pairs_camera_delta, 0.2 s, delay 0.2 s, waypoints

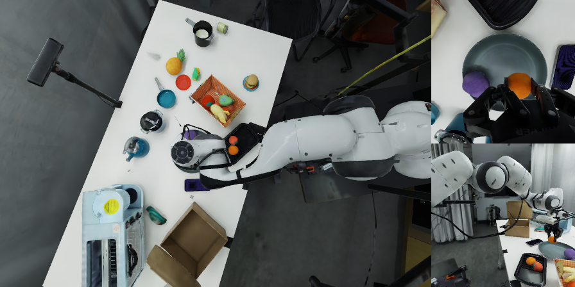R -106 63 775, -3 11 99, 2 99 -11, 47. Camera 886, 0 -10 -99

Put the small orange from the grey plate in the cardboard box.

position x=+15 y=+7 z=-16 rotation rx=-0.1 ry=+1.6 rz=-0.1 grip=-41
